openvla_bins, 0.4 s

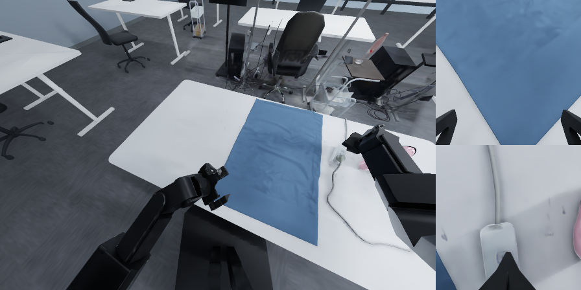R 647 19 601, 32 26 91, 65 64 -41, 0. L 12 148 472, 62 10 78, 45 77 -46, 100. Base. Camera 590, -1 -51 -86

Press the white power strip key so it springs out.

127 130 131 127 127 129 0 128 128 128 128 128 128 255 128 128 128
